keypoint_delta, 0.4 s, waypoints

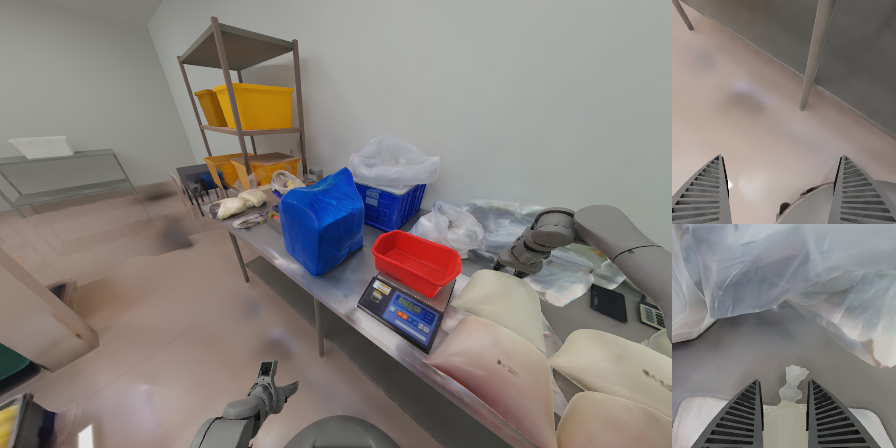R 657 535 534, 32 87 38, 76 1 -65, 50. L -205 849 295, 0 86 51, 100 1 -1, 119. Base. Camera 623, 0 51 86, 100 0 0

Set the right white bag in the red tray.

R501481499501496507508496502 L500500500
